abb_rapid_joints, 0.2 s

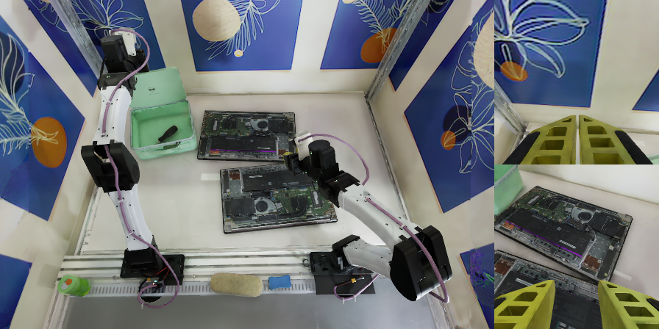R joints 25 63 37 -4 1 0, 326 -160 181, 78 35 -52, 41 -91 0, 34. L joints 6 123 126 -22 2 1, 637 363 344, 94 7 -33, 7 -100 0, 0. Camera -164 -9 951, 50 0 -86, -2 -100 -1
T_ROB_R: MoveAbsJ [25.2,63.2,36.6,-4.2,0.6,0.4], vmax, fine, tool0;
T_ROB_R: g_MoveTo 34.0;
T_ROB_L: MoveAbsJ [5.7,123.3,126.5,-21.9,2.1,0.9], vmax, fine, tool0;
T_ROB_L: g_MoveTo 0.0;

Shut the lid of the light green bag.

T_ROB_R: g_MoveTo 35.3;
T_ROB_L: MoveAbsJ [5.7,127.3,131.2,-22.4,0.5,0.9], vmax, fine, tool0;
